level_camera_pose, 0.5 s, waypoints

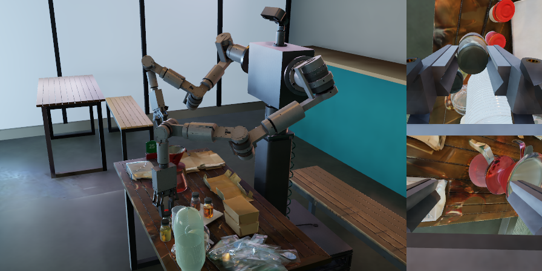R -208 689 1980, 22 91 -36, 46 -42 -78, 73. L -151 859 1441, 2 100 0, 82 -1 57, 30. Camera 960, 0 34 94, 100 0 0
R448672745522591464546458422073 L462715610502600500582499557030

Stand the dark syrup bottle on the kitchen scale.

R448672746522591464546458422074 L465695623500600500570500571000
